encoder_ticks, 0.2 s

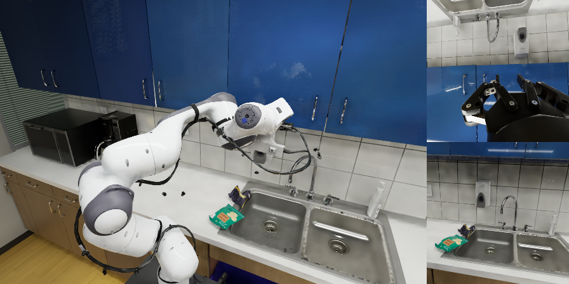R joints -31 -45 -5 -133 43 143 -54, 420 -249 630, 92 -11 -37, 12 99 1, 50. Camera -489 -381 962, 83 38 -41, 41 -91 0
1691,1540,1986,539,2543,3680,1431,50

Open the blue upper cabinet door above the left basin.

1688,1555,1990,550,2538,3692,1435,50
